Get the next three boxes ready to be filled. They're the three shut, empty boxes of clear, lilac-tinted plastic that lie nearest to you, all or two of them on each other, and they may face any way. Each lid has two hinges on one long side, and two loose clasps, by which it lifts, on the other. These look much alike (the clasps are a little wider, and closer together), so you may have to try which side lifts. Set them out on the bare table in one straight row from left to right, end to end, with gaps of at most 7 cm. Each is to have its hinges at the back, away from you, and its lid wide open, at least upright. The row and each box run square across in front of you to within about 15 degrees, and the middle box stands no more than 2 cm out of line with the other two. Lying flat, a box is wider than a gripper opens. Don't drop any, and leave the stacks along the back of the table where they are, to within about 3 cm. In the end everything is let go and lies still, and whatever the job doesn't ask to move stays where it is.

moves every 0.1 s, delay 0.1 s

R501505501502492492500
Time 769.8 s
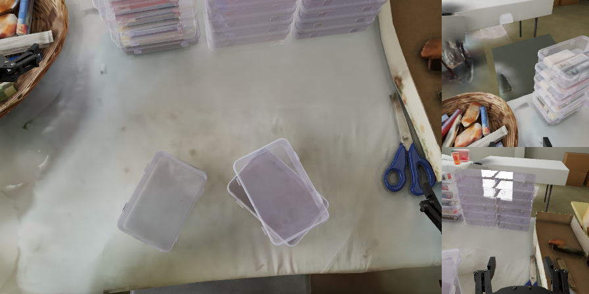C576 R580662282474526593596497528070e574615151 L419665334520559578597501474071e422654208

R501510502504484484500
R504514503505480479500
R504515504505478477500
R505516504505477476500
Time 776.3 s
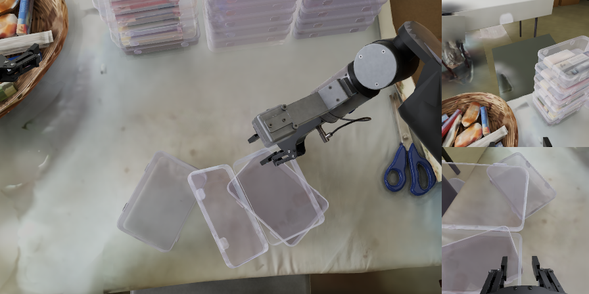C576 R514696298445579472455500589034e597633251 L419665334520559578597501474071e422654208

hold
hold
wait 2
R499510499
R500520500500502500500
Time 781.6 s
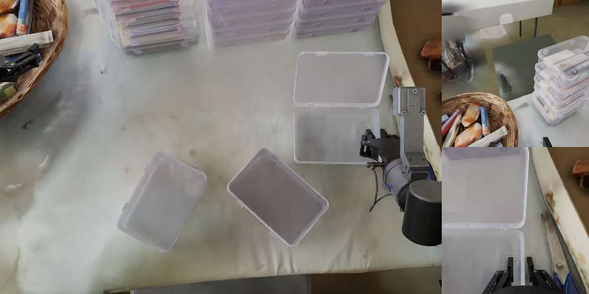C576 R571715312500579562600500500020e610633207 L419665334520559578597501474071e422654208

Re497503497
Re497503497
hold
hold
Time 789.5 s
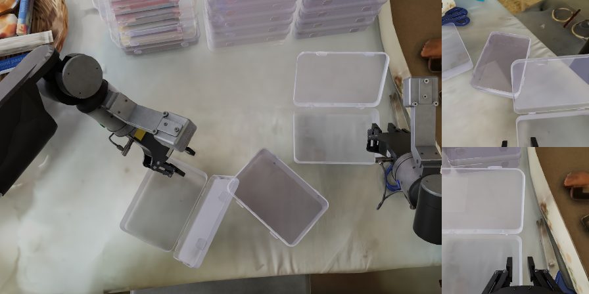C576 R571705312500579562600500500020e613630206 L484705295555579472454500411034e405637246

L500511500
L500521501500498500500
L502526499
L502526498499498500500e500496507
L502515498500499500466e497493507
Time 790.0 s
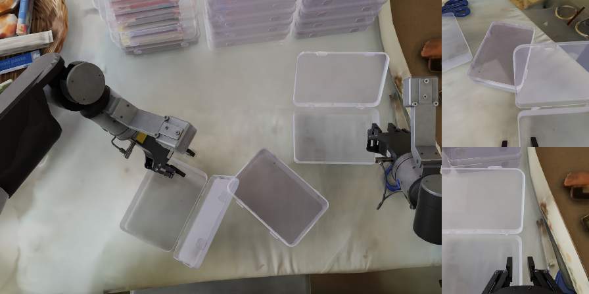C576 R571705312500579562600500500020e613630206 L485714296557578474457500409034e406638247

L496505499500500501466
L499500501500500500478
hold
hold
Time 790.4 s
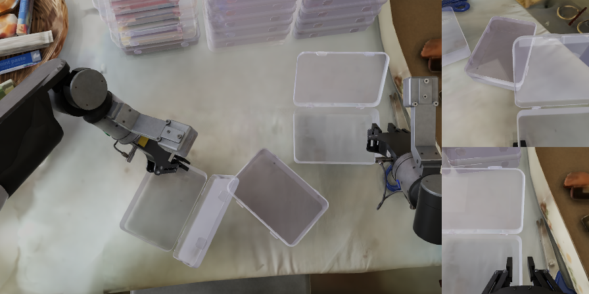C576 R571705312500579562600500500020e613630206 L484716295555579474458499409003e406637248

hold
L501496500
L501493500
L501489500
L500487501e489486507
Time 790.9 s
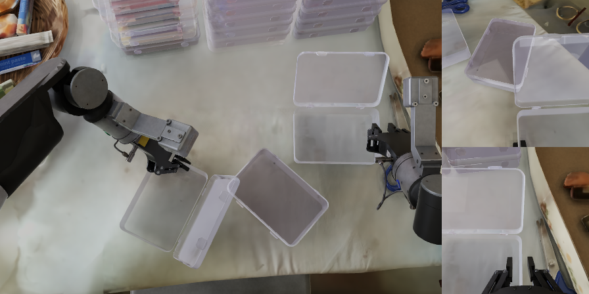C576 R571705312500579562600500500020e613630206 L485714295555579473457499410003e405636248

L500491502e491487508
L497498502
hold
hold
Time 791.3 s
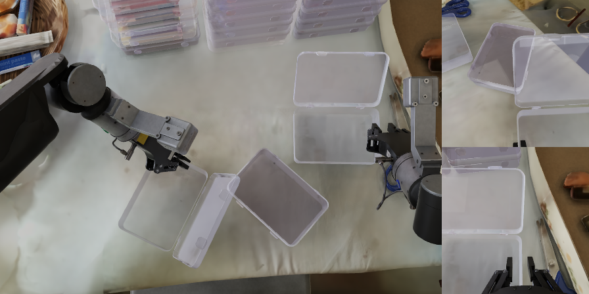C576 R571705312500579562600500500020e613630206 L485712295556579473457500410003e403633249

hold
L489499510500488500498
L478499519500477500498
L466501521500470500498
L465501519500468500498
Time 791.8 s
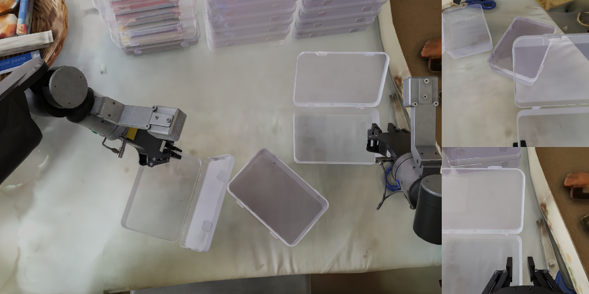C576 R571705312500579562600500500020e613630206 L478711303561579490484500401003e397632243

L463502516499468501498
L465501513499468500498
L466501510500468500498
L466501507500468500498
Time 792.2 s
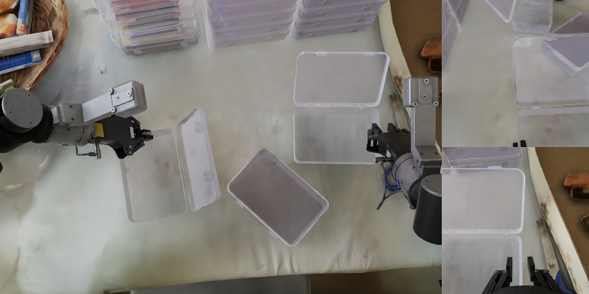C576 R571705312500579562600500500020e613630206 L463711311558579520532501405003e390629230

L468501504499468500498
L469501502499468500498
L472501499499468500498
L473501497499468500498
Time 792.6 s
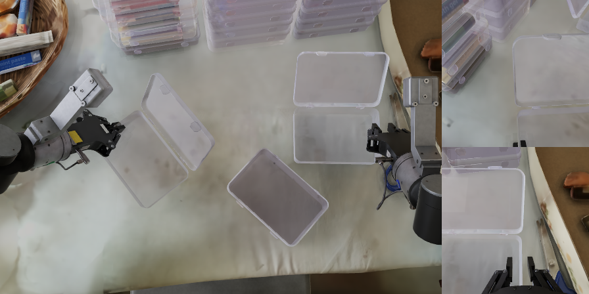C576 R571705312500579562600500500020e613630206 L451711314545579542568501426003e387629219

L477501495500468499498
L480501495500468499498
L484501493500468499498e534530465
L486500494500467498498e544535466
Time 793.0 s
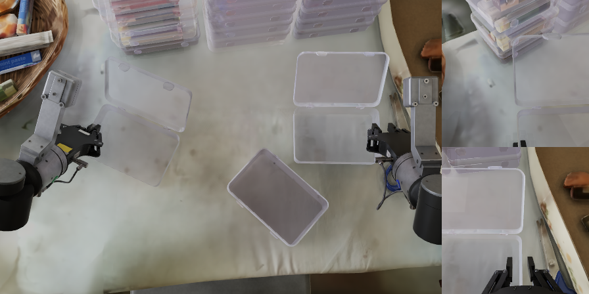C576 R571705312500579562600500500020e613630206 L439712313516579559596502471003e394636206

L491503495500473497498
L494506497500480498498
L497508499500490499498
L501510500500497499498
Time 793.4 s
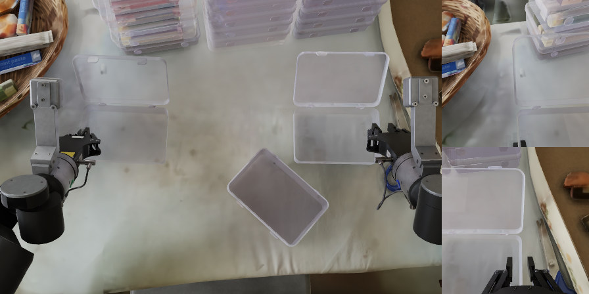C576 R571705312500579562600500500020e613630206 L436714312500579561600500500003e406644199

L500507501
L501502501
L500499501501500500520
L500499501501500500520
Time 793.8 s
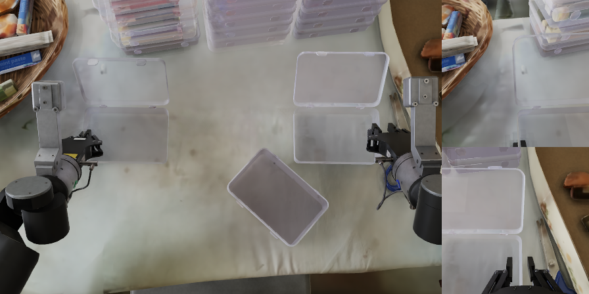C576 R571705312500579562600500500020e613630206 L436716312500579561600500500004e407645199

L501500500500500500516
hold
hold
hold
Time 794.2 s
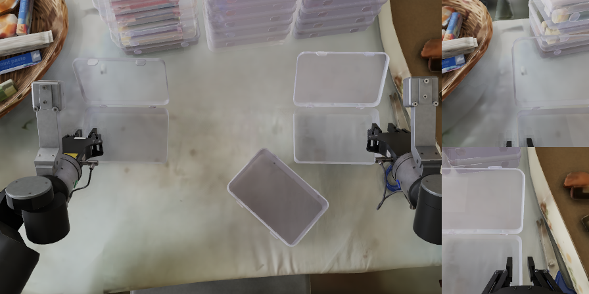C576 R571705312500579562600500500020e614628206 L436715312500579561600500500021e407645198

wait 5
R513500500 L500485500
R526500500 L500471500
R536501500 L513465493501502492540
R535502499 L527467483501503484540
R522502499 L538473473499504477537
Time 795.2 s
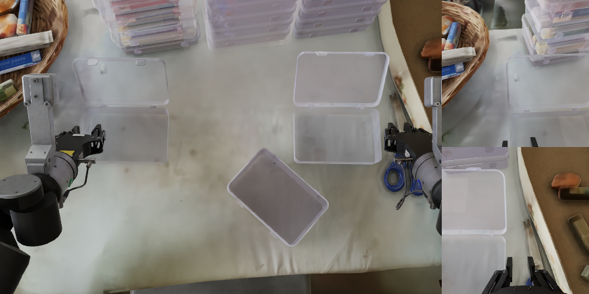C576 R580705312500578562600501500020e616624205 L441705310508579561600492498043e406644195

R509501499 L545477468499505473517
L547481466498504473507e505487468
L548484465497504474500e509489471
L550491465493504476500
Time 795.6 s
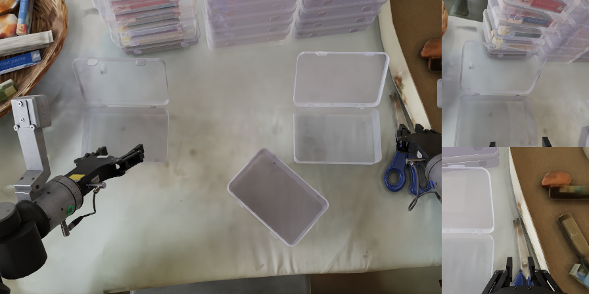C576 R584705312500579562600500500020e618621205 L463695296545569557587451492069e407639184

L549498464489505479500
L551506464485506482500
L551513465482506485500
L551517468480506488500e526520507
